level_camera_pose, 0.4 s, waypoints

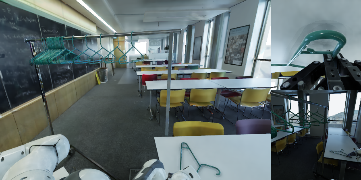R 240 709 592, 26 66 71, -94 -1 35, 9. Camera 731, -1 29 96, 100 3 0
R560677398526566571406499535009

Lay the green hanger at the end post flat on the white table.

R561677396526567570406500535000
